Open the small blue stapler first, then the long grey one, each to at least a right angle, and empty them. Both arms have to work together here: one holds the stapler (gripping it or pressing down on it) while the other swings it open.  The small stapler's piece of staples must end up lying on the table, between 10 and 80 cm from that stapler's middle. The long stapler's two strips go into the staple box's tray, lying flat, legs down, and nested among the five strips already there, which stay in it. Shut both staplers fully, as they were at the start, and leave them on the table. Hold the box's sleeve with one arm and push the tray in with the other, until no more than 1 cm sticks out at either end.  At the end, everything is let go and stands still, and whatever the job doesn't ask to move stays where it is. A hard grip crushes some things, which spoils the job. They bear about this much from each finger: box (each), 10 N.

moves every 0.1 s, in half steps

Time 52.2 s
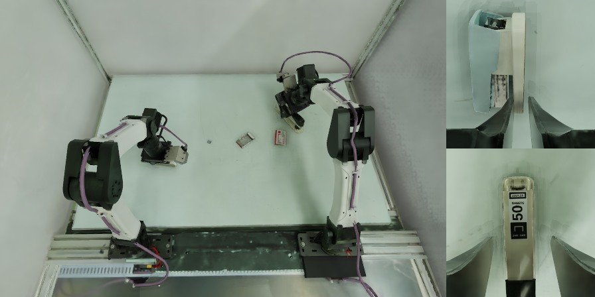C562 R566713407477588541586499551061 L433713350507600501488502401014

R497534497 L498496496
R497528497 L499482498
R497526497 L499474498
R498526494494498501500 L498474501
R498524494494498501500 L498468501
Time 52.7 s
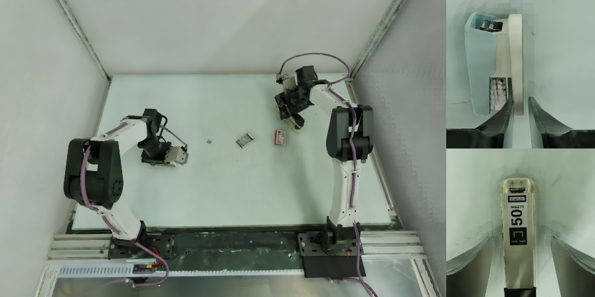C562 R567716407477589540586499551061 L433713349507600500488500401014

R497516497 L499462503
R497504499 L500458504
R497504499 L500454504
R497504499 L500454504
R497504499498498501460 L500460504
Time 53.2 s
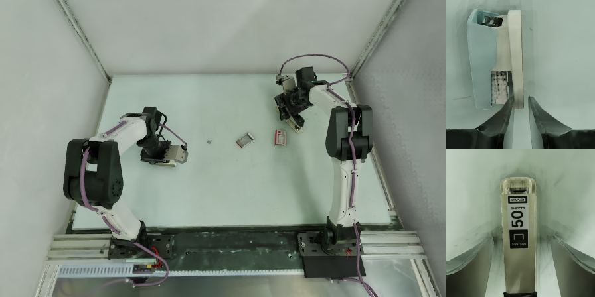C562 R566717407477589540586499551056 L433711349507600498488499401014

R497504499498498501460 L500464504
R499504498497500499460 L500468504
R499504498497500499463 L498470505
R498504496497500499463 L499470507
R500504496497500499463 L499472507
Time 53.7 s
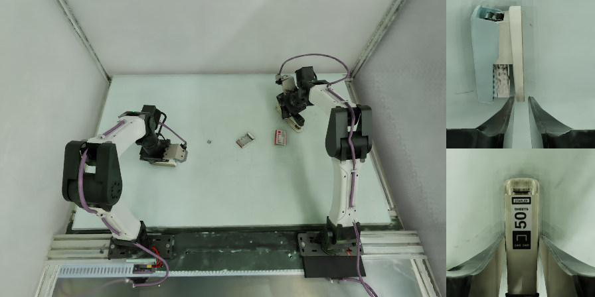C562 R566717408477589540586500552038 L433708349507600500488500401014

R500504496 L500482504
R500504496 L499494498
R500504496 L498502496
R500504496 L499504498
R500504496
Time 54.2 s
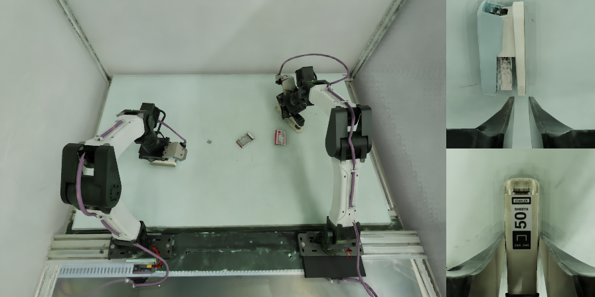C562 R566717408477589539586500552038 L433706349507600500488501401014

R500504496
R500502496
R500502496
R500502496
R500502496
R500502496
R500504496
R500502496
R500502496
R498502496
R501502497
R499502498
R490474491501502502490 L504500498498492494500
R478446485502504506490 L508496499497482488500
R472426480501504506490 L513494499497476482500
R453410468504512520490 L526488500498466475500
R438394463511522535490 L534482503498456470500
R428384464517528545490 L548476505498452466505
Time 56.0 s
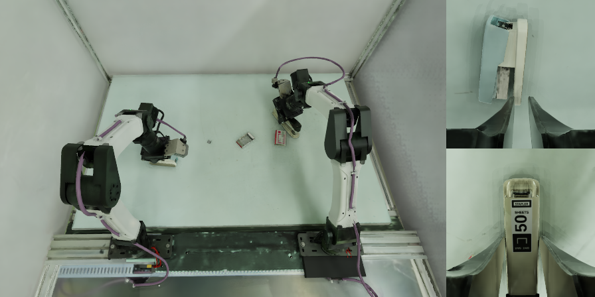C562 R561716398475591532587507548038 L436706348518598499501499400015

R419372478527532552490 L559470510500450465505
R429372511535528546490 L553470512501460471500
R422368525542528547490 L559466516503460472500
R415368526546528550490 L566466517503462472500
R420374522543528549490 L566466517506464473500
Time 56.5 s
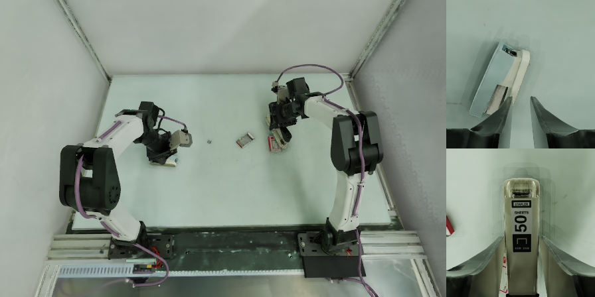C562 R549713387466587536592522534038 L444704348531595502524494403019

R411374517543528549490 L573466517505464472500
R431376536542520543490 L554472514504472479500
R427378532543522545490 L559476510500470476500
R431380532543522545490 L558480508501472478500
R418384518543526549490 L569478507501468473505
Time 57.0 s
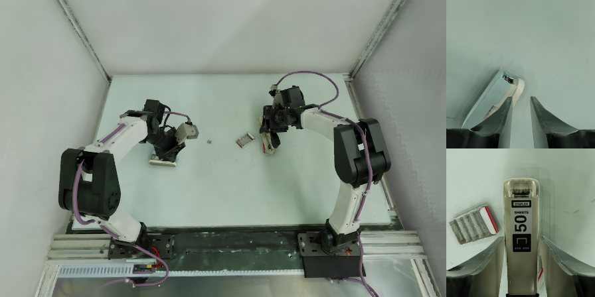C562 R538709382459580544591534524038 L454701349540591508539491408019

R405386508542526552490 L576474511503464471505
R407388512541528550490 L576472515503464471500
R408388514542530552490 L580474518502462469500
R409386517544534555490 L580474520502460469500
R421384523545532553490 L573476518503464471500
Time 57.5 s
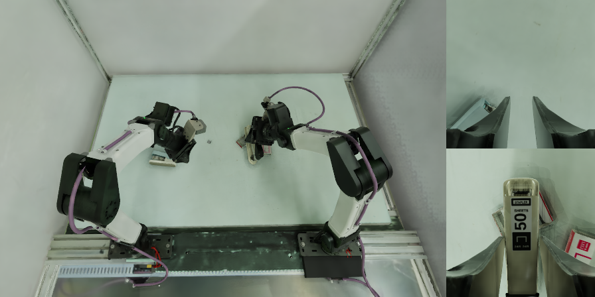C562 R523712371454573551588546514038 L465700348549586515554484418023

R416376523547536558490 L575472522504462468500
R438366542548530551490 L556472524506470473500
R459370551545524544490 L539474525506478480500
R451374543543526549490 L546474526508476477500
R455378541542524547490 L544476522508478479500
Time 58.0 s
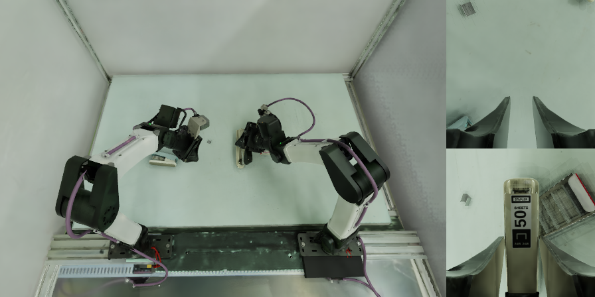C562 R514711368452564561583555507038 L473700349554581523564477427023

R442386527544530555490 L554478520506472473505
R431390517542528558490 L556476524507468471505
R437394521541530559490 L552474530507466471500
R447400527538530558490 L545476533510466472500
R460406533535532557490 L538474538510466474500
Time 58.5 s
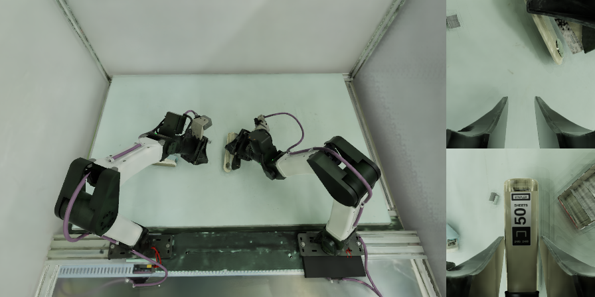C562 R504710364450551570574567503038 L480701348559575529572467438028

R470412532535530555490 L530476539511468476500
R476414530532528549490 L527474538512472477500
R482416529529522542490 L522472536514478481500
R488420527528522540490 L516470532514484487500
R491426526527522543490 L513470529514488492500
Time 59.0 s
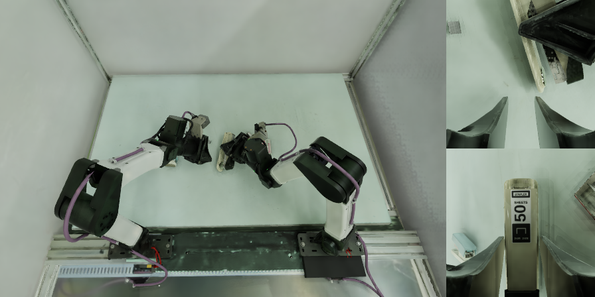C562 R500710364452540578564577500038 L483702350561570536576461447028

R492430523528524545490 L511470526513492494500
R494434522526524545490 L510474524513494494500
R498436520524520540490 L510474522513494494500
R502436519522516532490 L507476521511496495500
R506436519519512524490 L505482515507496497500
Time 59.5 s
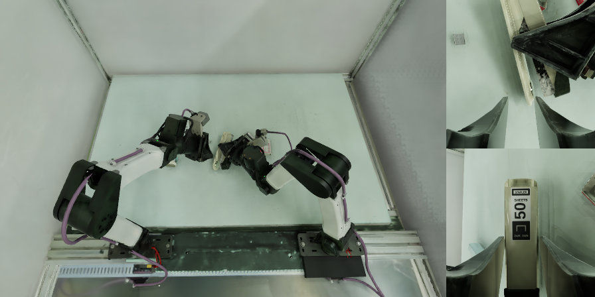C562 R497710365454530583554584499038 L484699352562567541576462448028

R507436517518510521490 L501492508
R507436517517510519490 L502498504
R507436517517508519490
R507436517519508518490
R505436517518508516490
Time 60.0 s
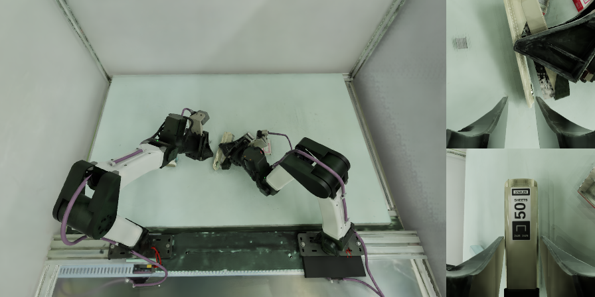C562 R498710365455529584553585498038 L484698353561567542577462448028

R503438516516506517490
R497438514515504515490
R492440512515500515490
R489440509515498515490
R489444509513498514490
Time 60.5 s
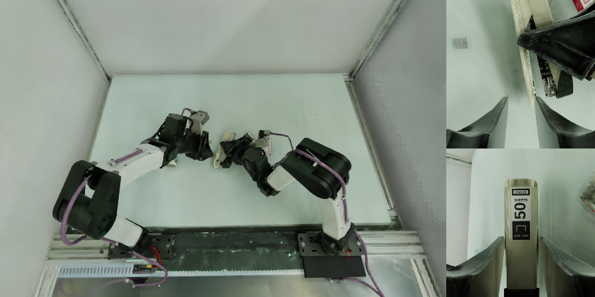C562 R499706366456525586550586500038 L484698353561567542577462448028

R490458507509498511490
R493478503505498507490
R496496502
R496506502
R498508501
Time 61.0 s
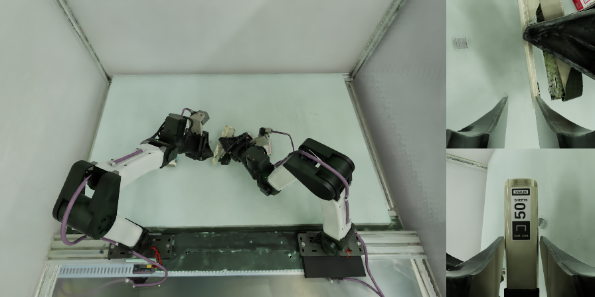C562 R498701367455519587546589504038 L484698353561567542577462448028

R498508501
R498508501
R498508501
R498508501
R498508501
R498508501
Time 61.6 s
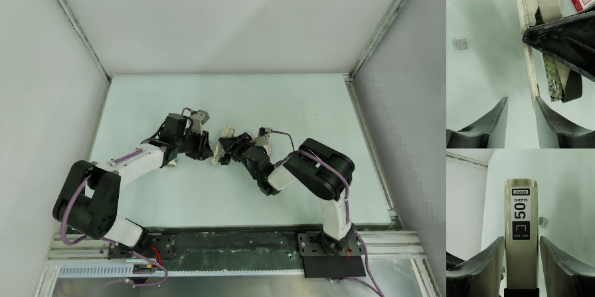C562 R498701367455519587546589504038 L484698353562566542577462448028

R501508502
R500510504502508499490 L503504501500502500490
R500512504506516499490 L505508502500502500490
R501514506509524500490 L509510505500502500492
R501510508514528503490 L511514506
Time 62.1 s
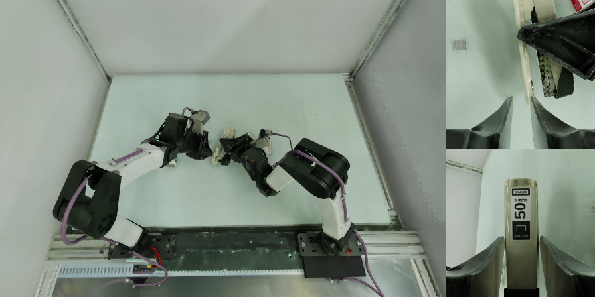C562 R499704367460520589548588502038 L485698353562567542576462448018

R496498506513522505490 L513516510
R498486505511516506490 L514514512
R501480508509512507490 L510508513
R501480506509510505490 L507504512
R497484503506506504490 L503502512
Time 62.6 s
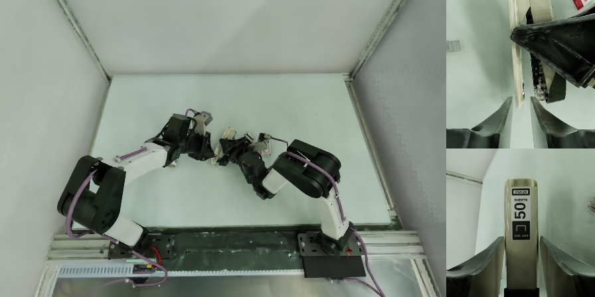C562 R499705368466517592547588502038 L486700353562567540576462447018

R496486502506506504490 L503502512
R496490500505504502490 L502502510
R497496497 L502502510
L501502508
R502506499 L501502506
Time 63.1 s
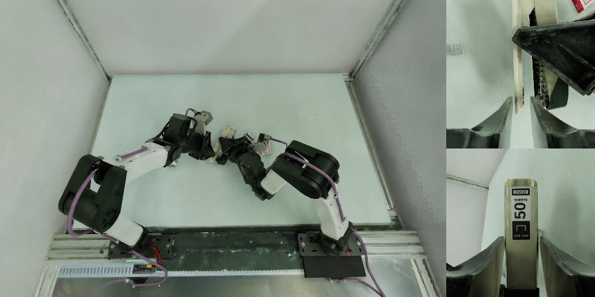C562 R498703368467513594546589503038 L487700354562567541576462447018

R502506499 L500500504
hold
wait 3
L503504501
L506508504
L509510507
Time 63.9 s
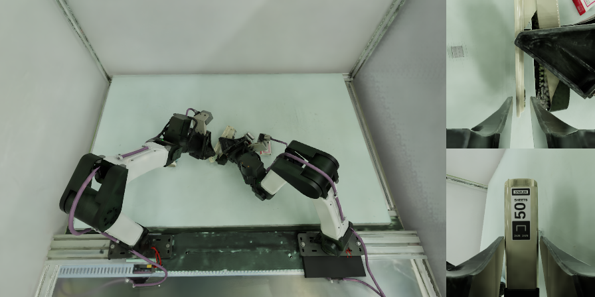C562 R498703368468513594546589503038 L487701355562567542576462447018

L512510508
L513508510
L514506512
L514506512503500501500
L514506512
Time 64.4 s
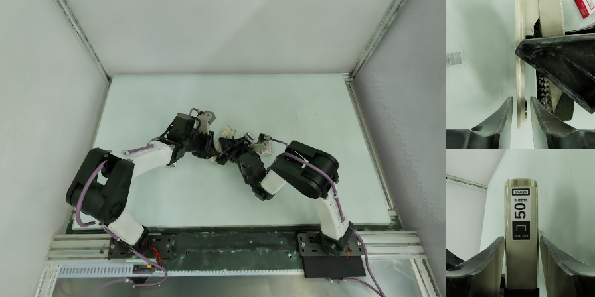C562 R498703368468513594546589503038 L489703357562567541576463447018

L513506510
L511508510
L508506508
L504502505
L503498503
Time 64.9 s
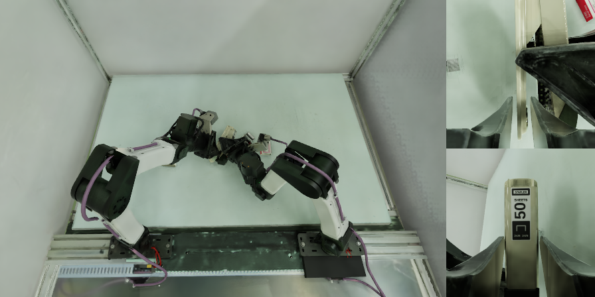C562 R498703368468513594546589503038 L490705358561567542577463447018

L503496503
L503496501502502499482
L503498501502502499482
L502500499502502499490
L502500499502502499494
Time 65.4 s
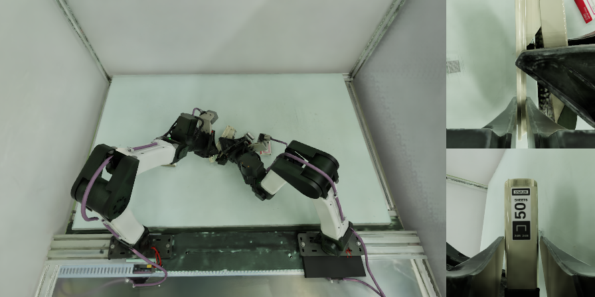C562 R498703368468513594546589503038 L491705358561567542577463447008

L502500499502502499494
L502498499502502499494
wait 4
R500502500498498501523
R500502500498500501523
R500502500500500500522
hold
hold
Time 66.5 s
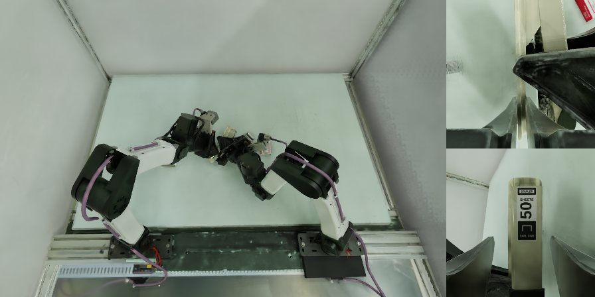C562 R498703368467513593545589504059 L491705358561567542576464446008

R503504501
R503504501
R515500480492490497500
R530492463486478497500
R528494440481466495500
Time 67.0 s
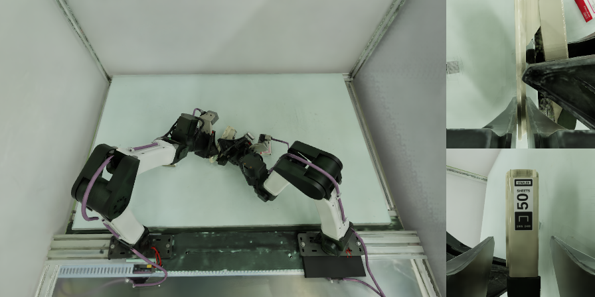C562 R500703365462516591546589504059 L491705358561567542576464446008

R521492437480462498500
R505500450484468498500
R493522449481468495494
R492532451480472494494
R494530455482474493500
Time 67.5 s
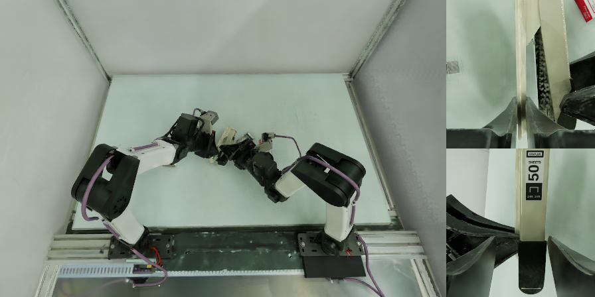C562 R499701357446522581545589506054 L491705358561567542576464446008

R497520462484480494500
R497516468487482495500
R500516474487484495500
R498518475487484495500
R499518477485484496500
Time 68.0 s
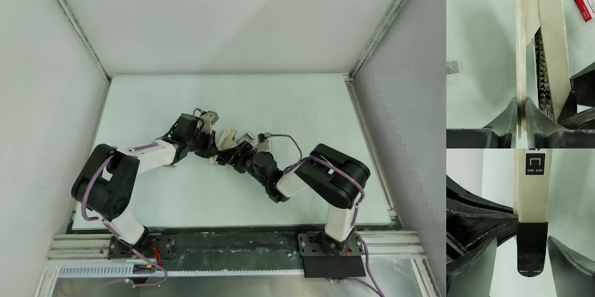C562 R497703352438528573546589505054 L491705358562567542576464446008

R498516479486484497500
R499510483488486498500
R500504489493490499500
R502498495496494500500
R504496498
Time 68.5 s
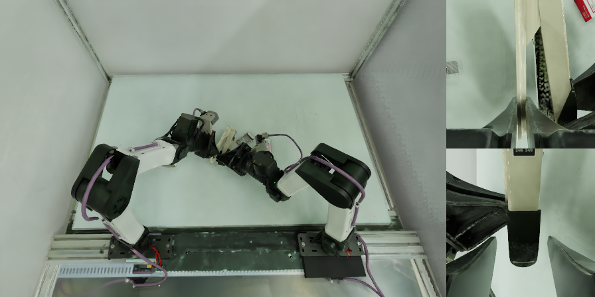C562 R496705349433532567547588504054 L491705358562567542576464446008

R504494500
R505494502
R505494502
R503496501
hold
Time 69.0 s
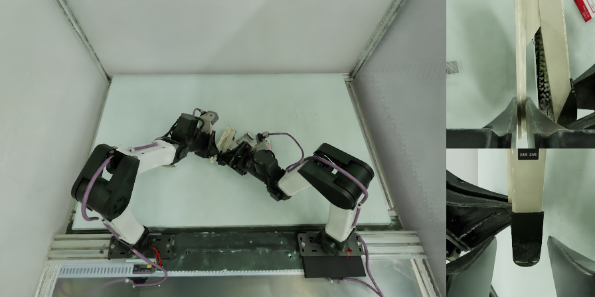C562 R496704350433532567546589504054 L491705358562567542576464446008

hold
hold
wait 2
R504500500502504504500
R512502502503506507500
R512502502503506507460
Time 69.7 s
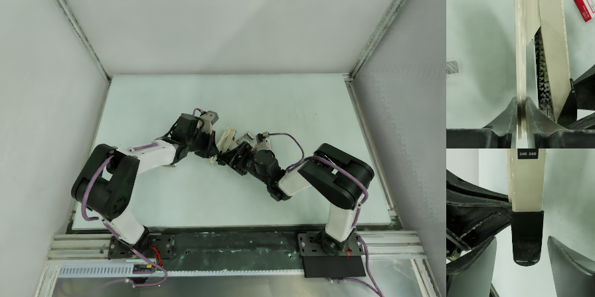C562 R497704349433531567545589504049 L491705358562567542576464446008

R510504502502506506460
R508508503501506502460
R502502504502504504474 L498504501
R502502504502504504474
R502502504502504504474
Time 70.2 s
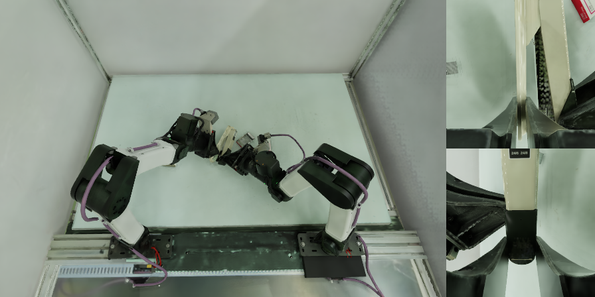C562 R498704349433531568545589503027 L491704358562566542576463446008

R523500492505488507490 L503504501511506506494
R547496482506472508490 L505504502524514511494
R566496471508458508490 L508504503536520513494
R574494470511450504490 L509500505543522514494
R574496470513448501490 L511498504546524515494
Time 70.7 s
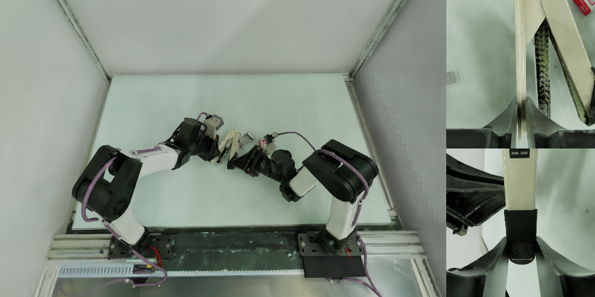C562 R506705345420527554539591513027 L493706358562563546572477434008

R574498470514448498490 L510496502547526517494
R575500472517448495490 L506496504547524517494
R575504472518448490490 L507498501547526519494
R574510470518446486490 L506502498547526519494
R573512473516446482490 L506504498547526519494
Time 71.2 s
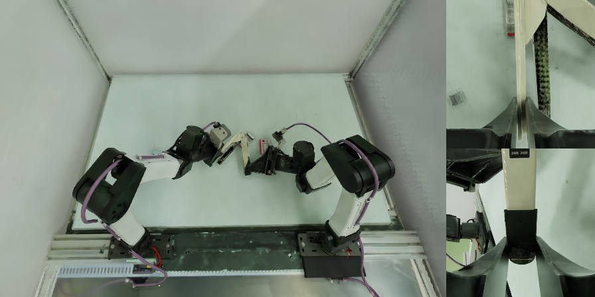C562 R520705339408526528534589530027 L495706357565556551560503420008

R569514479517446479490 L504504500548524521494
R568514481517448479490 L506504499546524521494
R572520475513446479490 L509508492542524527494
R573528468509448481490 L514512483538526533494
R562526467504458483490 L514516481528522529494
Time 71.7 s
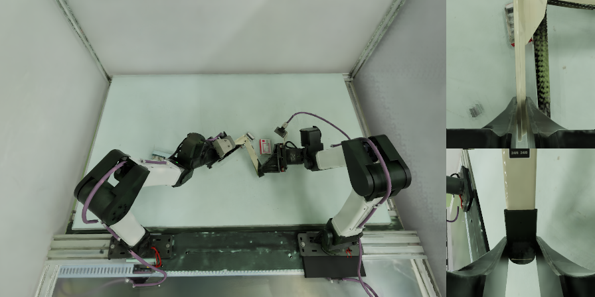C562 R530707339405532506530582548027 L496704358566549558550530418008

R562528467502458484490 L515518478524522531494
R557528465501460482490 L513522475522522530494
R554528464498462481490 L514522472519522529494
R547522462499468483490 L515520474515520524494
R541518465499472483490 L515520474513520520494
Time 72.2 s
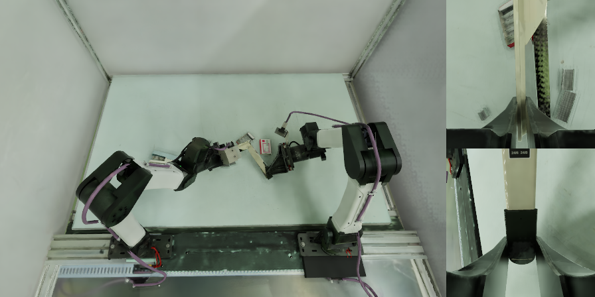C562 R537710337408536489524579556027 L498705356564550559538546420008

R538514468499476483490 L514518477511518519494
R535512474499476483490 L513516479511516519494
R531510480500478485490 L513514484512514519494
R531510482500478485490 L511514484512512517494
R528510484500480485490 L511514484509512516494
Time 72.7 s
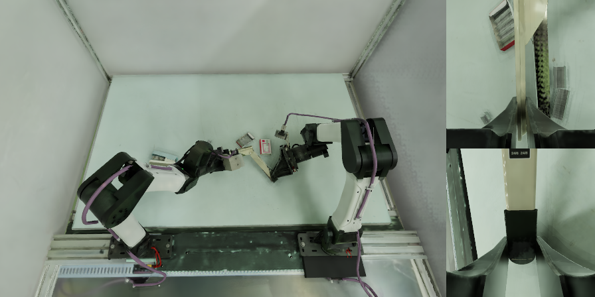C562 R541713335412543480523576561027 L499706354564551558528555421008

R522506486497484488490 L510514487506508513494
R519502488497488493490 L509512490504506509494
R515498489497492493490 L507512491501504506494
R513498490496494495490 L506512493500504504494
R509496492496494495490 L506512493
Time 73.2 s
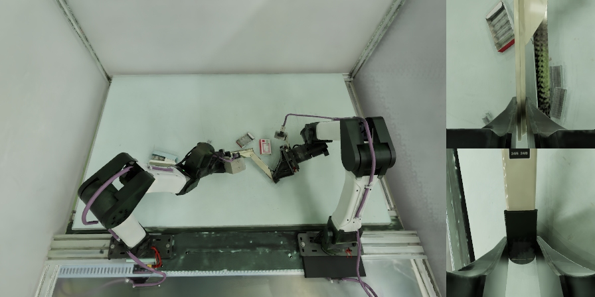C562 R542714334414545478523574563027 L500706353564551558524558422008

R509496492496494495490 L506512493
R509496492494496496490 L504512494
R506498493495498498490 L502512495
R504498494 L501510497
R500496496 L500506500
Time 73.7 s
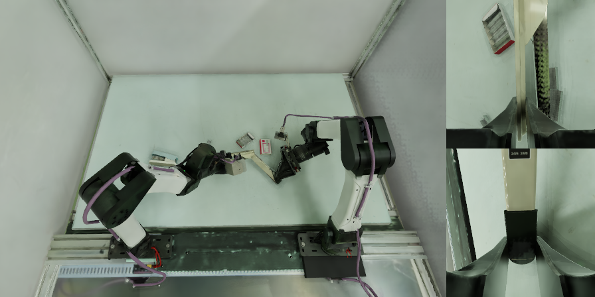C562 R544714333416547475523574563027 L500706352564552557522558422008

R498496496 L498506501
R497496499 L498504501
R497496499 L498504501
R497496499 L498504501
R497496499 L498504501
R497496499 L498504501
R497496499 L498504501
R497498499 L498504501
R497498499 L497504499
R497498499 L497502499
R481482502495514509490 L492496506488492492494
R467470504493526514490 L488488512479486483494
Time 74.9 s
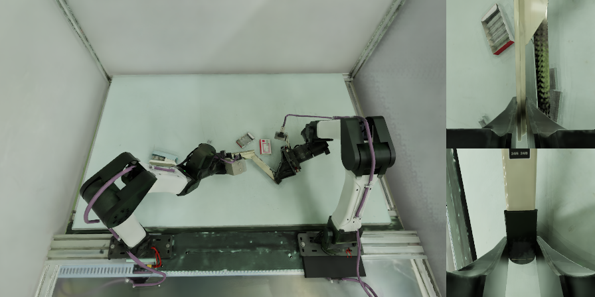C562 R544714333415547476524575561027 L500707352564552556523557421008

R449460509492540521490 L485484515471480473494
R437452516492548523490 L485478520466478467494
R429450526494552522490 L479478522465474465494
R421450539497552523490 L476476526465470465494
R420452546497552523490 L478474525462468468494
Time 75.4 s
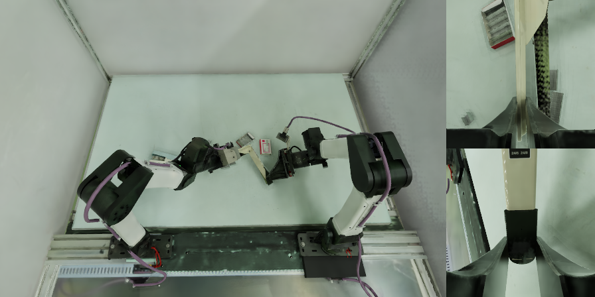C562 R535710332408539497533582547027 L499707354568552552539535415008

R417452549498554525490 L478470525461466471494
R415452550498558525490 L480468524458466474494
R410450550500562526490 L481466521458464474494
R404450550500568524490 L482466519457464475494
R400450552500572524490 L481464517455464476494
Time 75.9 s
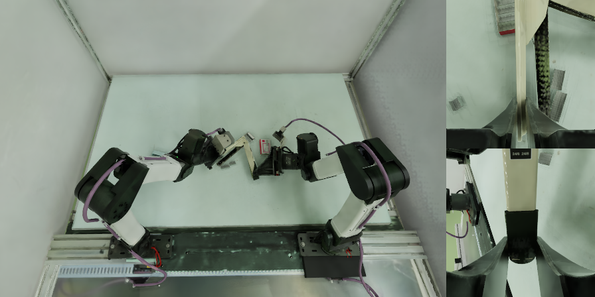C562 R523707337407533517537588531027 L496707356565558550556509417008

R402452555501574523490 L482464514455464476494
R409454557502572521490 L484464513456466478494
R422456556505566517490 L490462511460468478494
R433460553508562514490 L493464509465472480494
R451466543509548511490 L494468507473478483494
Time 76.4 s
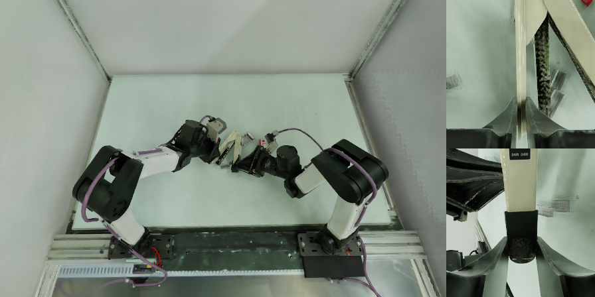C562 R507706343418532548542590511027 L493707357562565545570482431008

R459468542510542509490 L494470507476480484494
R465470541511536506490 L493470509481482486494
R467470540511534506490 L494470511483484486494
R472474536511530504490 L495474509484486487494
R477476532509526505490 L494478507484488489494
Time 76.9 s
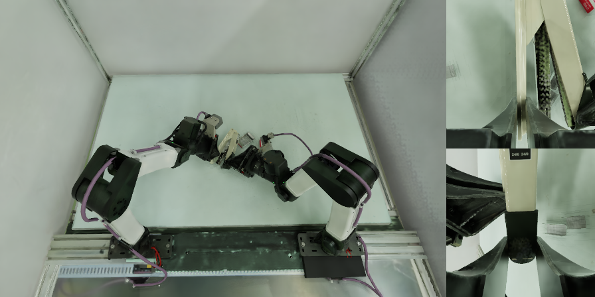C562 R501706346427533561544590505027 L492706357561567543574472439008

R484476529509522505490 L497478508487490490494
R487480525509518505490 L501482502486484488494
R490486522509518505490 L506484498483478490494
R490490522509516505490 L508486494480474489494
R494490520509516505490 L508486494483476490494
